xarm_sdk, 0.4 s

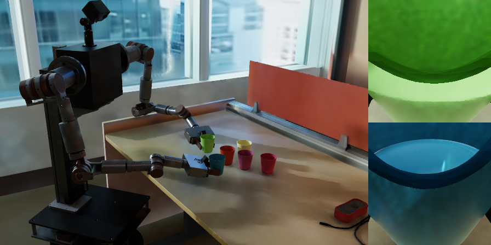R 622 -74 62, 82 51 -27, 53 -85 0, 66. L 503 190 53, 64 -72 -26, -75 -66 0, 66. Camera 1032 -1614 868, -32 88 -34, 94 34 0
right.set_servo_cartesian([622.3, -74.0, 61.7, -179.5, -74.5, 31.6])
right.set_gripper_position(782)
left.set_servo_cartesian([502.9, 189.5, 53.2, 179.3, -74.8, -48.0])
left.set_gripper_position(785)

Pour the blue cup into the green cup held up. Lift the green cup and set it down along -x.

right.set_servo_cartesian([627.6, -83.7, 51.4, -179.5, -74.5, 31.6])
right.set_gripper_position(749)
left.set_servo_cartesian([499.7, 196.1, 47.4, 179.2, -74.7, -47.5])
left.set_gripper_position(745)
